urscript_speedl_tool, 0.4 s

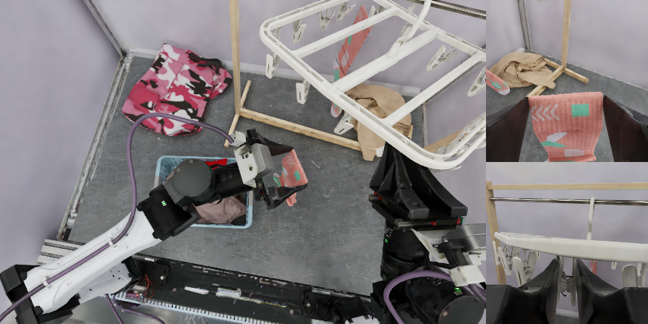R 226 353 126, -5 -52 85, 100 -1 6, 17. L 98 482 132, 96 -6 27, 27 -7 -96, 74. Camera 858, 0 96 28, 100 0 0

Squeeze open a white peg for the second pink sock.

speedl(in_tool([0.000, 0.000, 0.000, 0.00, 0.00, 0.00]), a=5) # right
rq_move(244) # right
speedl(in_tool([0.002, -0.001, -0.003, 0.02, -0.01, -0.01]), a=5) # left
rq_move(67) # left
